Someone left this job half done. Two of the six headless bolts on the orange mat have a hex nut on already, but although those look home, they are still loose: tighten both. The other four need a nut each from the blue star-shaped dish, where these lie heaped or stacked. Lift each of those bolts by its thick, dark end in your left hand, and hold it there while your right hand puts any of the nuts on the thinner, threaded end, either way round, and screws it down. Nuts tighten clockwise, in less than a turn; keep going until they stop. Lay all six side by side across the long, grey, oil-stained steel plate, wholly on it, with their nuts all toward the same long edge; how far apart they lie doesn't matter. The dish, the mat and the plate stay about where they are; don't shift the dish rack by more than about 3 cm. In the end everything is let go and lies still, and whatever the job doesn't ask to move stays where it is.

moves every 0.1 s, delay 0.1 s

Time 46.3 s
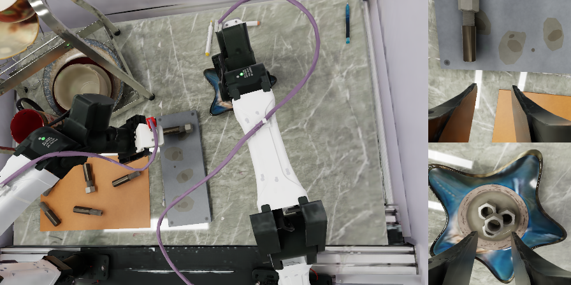C580 R490661311486586549596498530044 L431655265553584506518495402045

L469492484504491502500
L469495484505491501500
L462501477503490502500
L468501482502491502500
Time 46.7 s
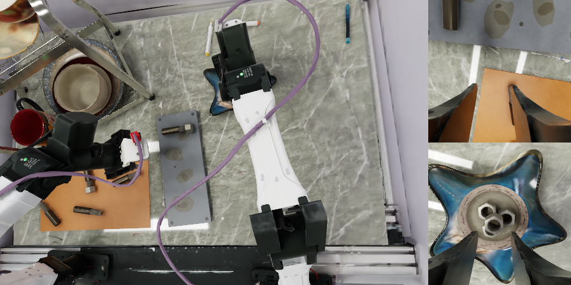C580 R490661311486586549596498530044 L423655256551585508524495403045

L469500485503491502500
L469504484503491502500
L464509478502490503500
L468506482502491503500
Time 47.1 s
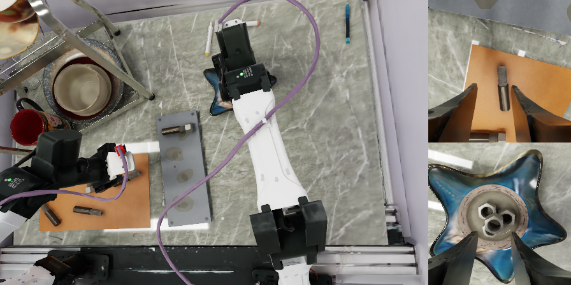C580 R490661311486586549596498530044 L414656249550586512530495405045

L475507488503492502500
L481510492503494502500
L482515492502495502500
L483513493501495502500
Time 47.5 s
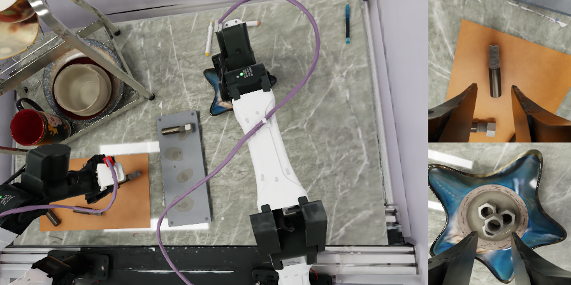C580 R490661311486586549596498530044 L408659243548586514535496406045

L486509497502496502500
L488506499503497502500
L491506500503497502500
L492508500503498502500
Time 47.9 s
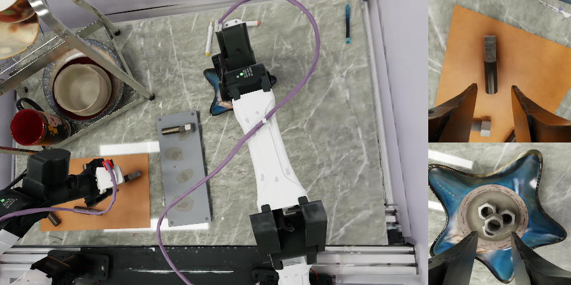C580 R490661311486586549596498530044 L405662241547587515537495407045

L493509501503498501500
L493510502503498501500
L494508503503498501500
L495506503502498502500
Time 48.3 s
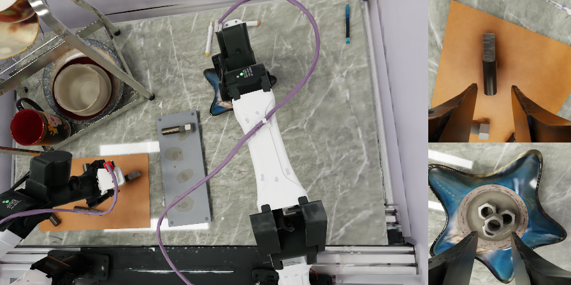C580 R490661311486586549596498530044 L405664241547587515538496407045

L495504502502498502500
L495504501
L494504501
L494504500
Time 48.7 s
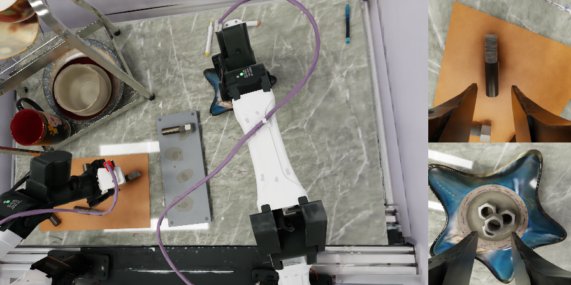C580 R490661311486586549596498530044 L405664241548586517538497407045

L495504500
L496502500
L498500501
hold
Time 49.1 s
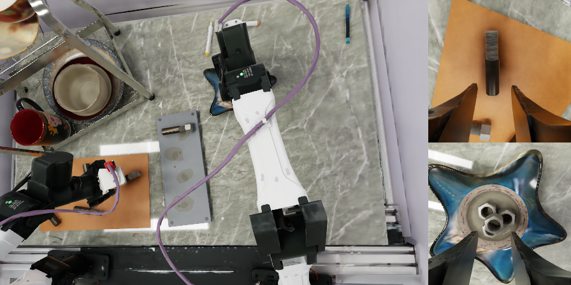C580 R490661311486586549596498530044 L404666241546587517539498408045

hold
hold
hold
R499504499500499501500 L500505500
R498509498 L500512500
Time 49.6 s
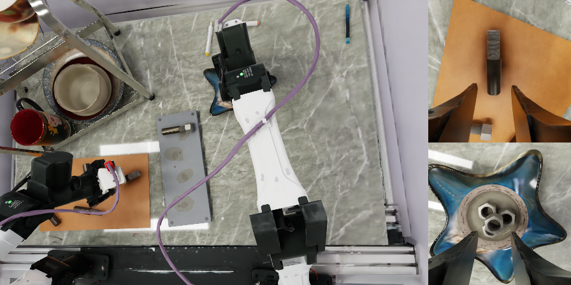C580 R490661310486586549596498530044 L403666241545587518539499408045

R498508499 L500511500
R498508502 L501513501501500499500
R498506505 L501513502
R498506505 L501513501
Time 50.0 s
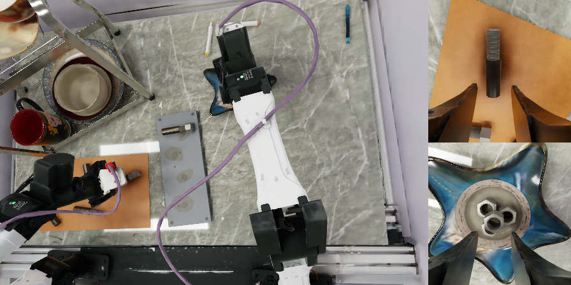C580 R491663309487587548596498530044 L403668241546587519539500408045

R498507504 L501512501
R498507504501499502500 L502511502
R498507503 L502511501
R497508503 L501512500
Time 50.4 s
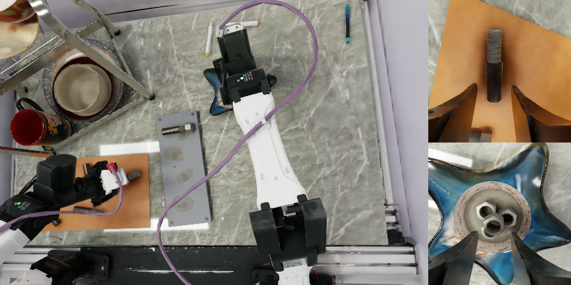C580 R491665309486586549595498530044 L403670241546586521539501408045

R497510503 L501512500
R497511504 L501512499
R497512504 L501512499
R497511504 L501509499
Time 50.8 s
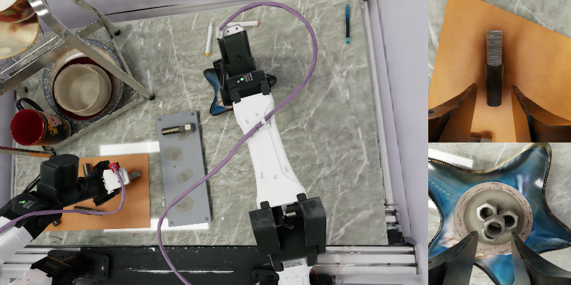C580 R490666309486586549595499530044 L403672242546586521539501408045

R497510503 L501507500
R497511502 L501506499
R498511501 L500506498
R498511501 L500506498
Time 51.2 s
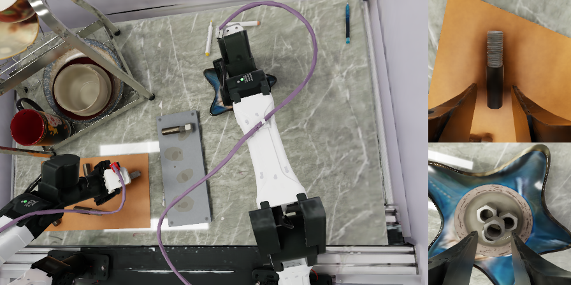C580 R490665310485585550595499530044 L403673242546586521539501408045

R498511501 L500506498
R499510501499499500460 L500505498498501501460
R499510500499499500460 L501503499499501500460
R500510500498500500468 L501501499499501500467
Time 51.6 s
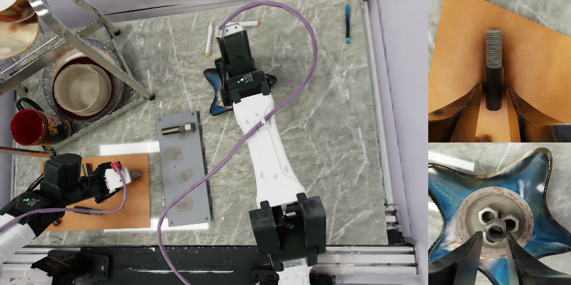C580 R490665310484585551595500530028 L403674242546587520540500408027

R500510499498500499477 L500501499500501500481
R500509498498500499477 L500501499499501500481
R500509498498500499477 L500501499500501500481
R501509498
R502509498
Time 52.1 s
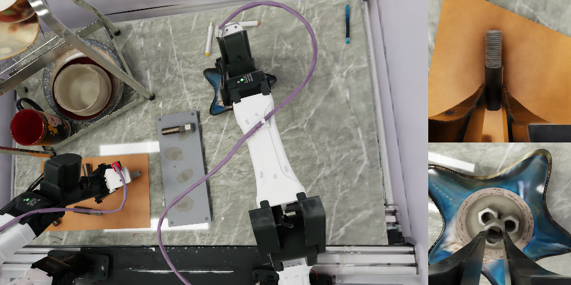C580 R489666311484584551595500531024 L403674242546587520540500408020

R501509497
R501509497
R501508497
R502509496
R502509496
R502509495497500499490
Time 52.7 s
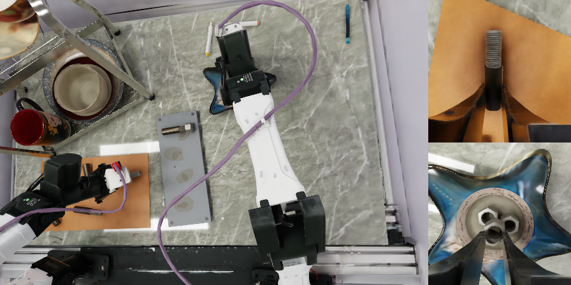C580 R489665312484584552595499531024 L403674242546587520540500408020

R502509495497500499490
R501499497499500500490 L502489503504500498490
R501490498501500500490 L504476507508501496490
R500474497 L505462506508501495490
R500458496501499501490 L506448506508501495490
R495447487503494504490 L513447506507503490490
R490439480506489508490 L521450508506506486490
R489444477507488509490 L522461506505507485490
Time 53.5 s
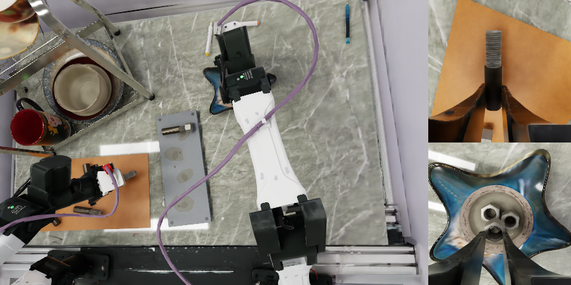C580 R489663310482585549595501533024 L404666242548584523539503408020

R486440472510485512490 L527469504504509483490
R482437472514482515490 L533471505505510480490
R479443466516480517490 L540472507506511476490
R476445466518478519490 L544474510507512474490
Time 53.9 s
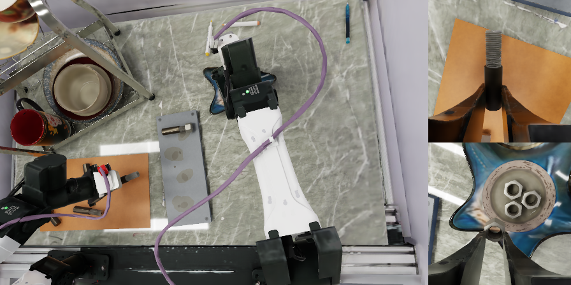C580 R486658299468583545589510545024 L408662242558579519535497406020

R473447468519477520490 L547479510508512473490
R471448470520477521490 L547483507507513473490
R471451469520477521490 L547485504506513472490
R471453467520476521490 L548484504506513472490
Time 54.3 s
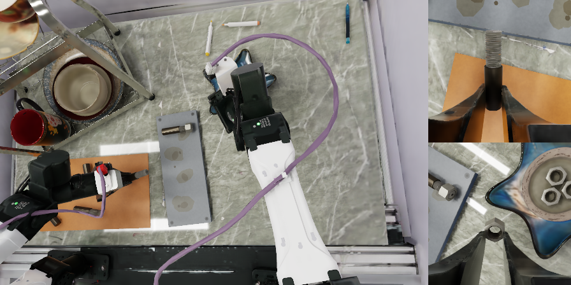C580 R480654286447574541576521561024 L417662244573566517527495404020

R471452465520476521490 L549481505507513471490
R471452465521476521490 L548480505507513472490
R472453463520476522490 L545477505508513473490
R472454462520475522490 L542476505508512474490
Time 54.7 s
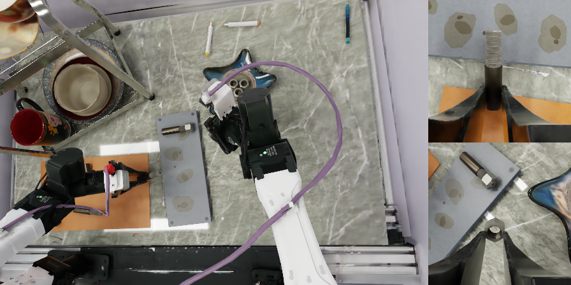C580 R474651273428560534559528576024 L427665245585552511518492402020

R471456461520475522490 L537475504508511476490
R470458460519475522490 L534475503507510479490
R469461459519476520490 L530474502507508483490
R470463463518478519490 L526474501507507486490
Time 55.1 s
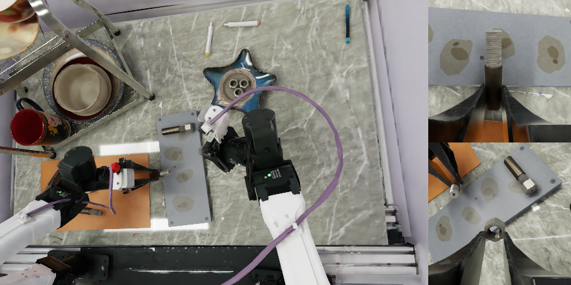C580 R469648262413543523538530587024 L435666246592539508512492401020

R471465466517480517490 L522475500506506489490
R479466477514485513490 L516477500505506491490
R482470483512489510490 L512480499504505492490
R483473487510493508490 L511480499504505493490
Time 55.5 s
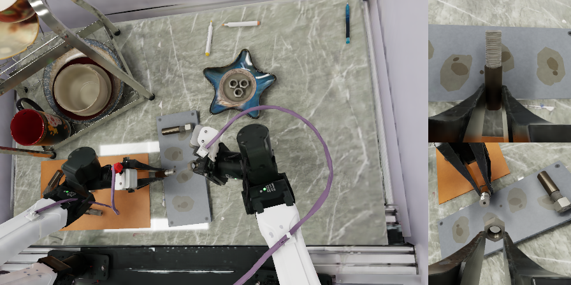C580 R463647253406531512521527594024 L438665246594534507509493401020

R483478485509494506490 L510480500505504493490
R484480486507495506490 L510480499505504494490
R486478489507496505490 L510481499504505494490
R489477492506497505490 L509482499504504494490
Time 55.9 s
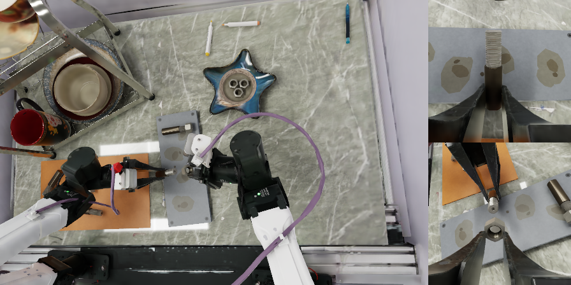C580 R459647250405528509516524596024 L439664246594533506509494401020

R490479493505498504490 L506484500503503495490
R490481495505498504490 L504487503504501497490
R490484495504499504490 L502490503503501498490
R492484496504499503490 L501492503
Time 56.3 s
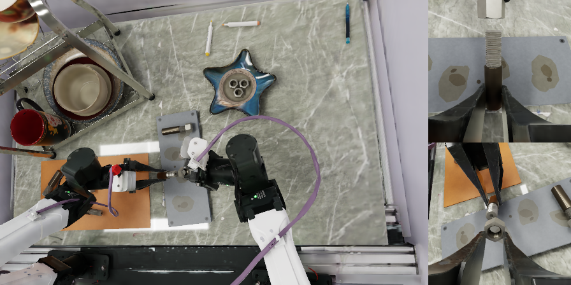C580 R457647249404526508514523596024 L440662245596529503505495400020

R494485497503500503490 L501493504
R496485499503500502490 L501496504
R497486499503500502490 L500498503
R497487498
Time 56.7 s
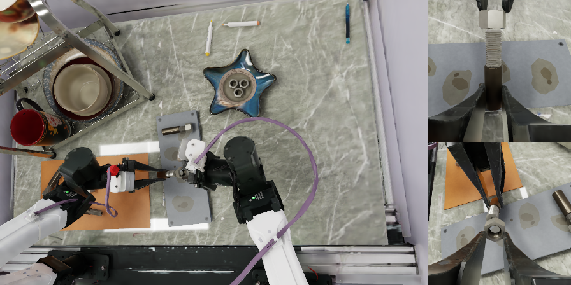C580 R456646249403525508514521597024 L441660246596528503504496400020

R497487498
R497488497
R498489497
R499491498
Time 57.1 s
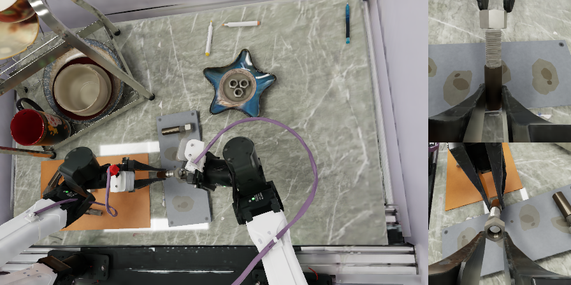C580 R455645248403524508513521597024 L441660246596528503504496400020

R501494500 L499503499
R501498501 L499504499
L499504499
L499504499
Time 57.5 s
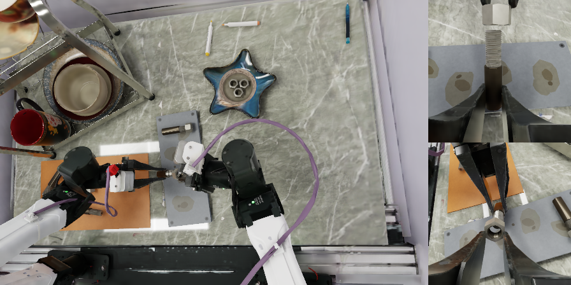C580 R455643248403523508513520597024 L441659247596527503504497400020

L499503499
L499503499
L499503499
L499503500
L499503500
L499502499
L500502499
L500502499
L499502499
L499502500
L499502500
L499502499
L499502499
R499501501 L500502499
R497502503501501500490 L500502500
R497502503 L499502499
R498502503 L499502500
R497503502
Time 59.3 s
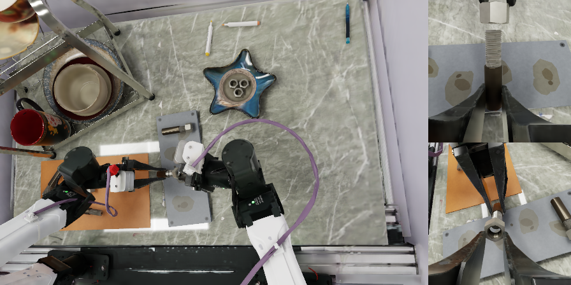C580 R455643248403523509514519597024 L441659247596528504505497400020

R496504501
R495506500 L500502499
R494507499
R494508499
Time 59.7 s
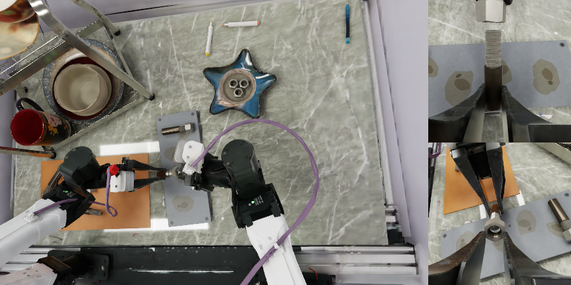C580 R454642249403523510514518597024 L441660246596528504505497400020

R495508498
R497507498
R497507498
R497507498
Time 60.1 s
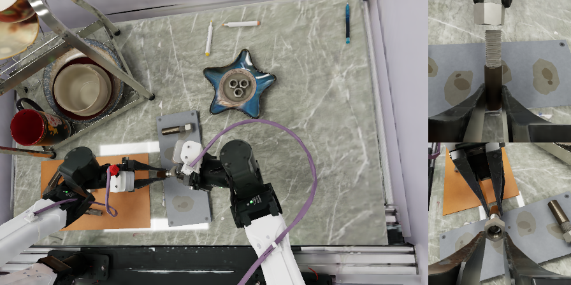C580 R454643249403523510514517597024 L441660246596528503505497400020

R497507498
R498506498
R499504498
hold
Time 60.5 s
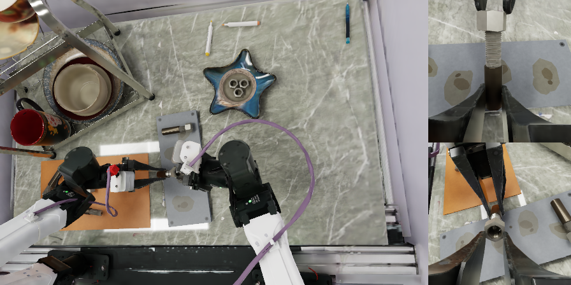C580 R453644249403523509514519597024 L441660246596528503505497400020

hold
hold
hold
R498503500499499501490
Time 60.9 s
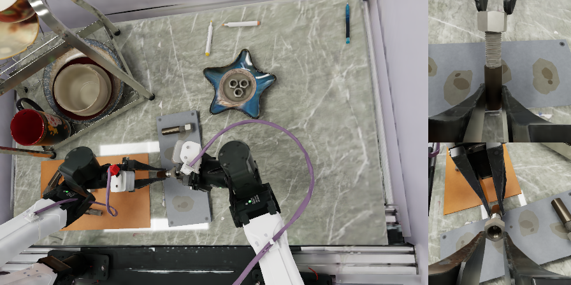C580 R453644249403523509514519597024 L441660246596528503505497400020

R496506500499499502490
R495507499
R494506499
R495504499 L500498499
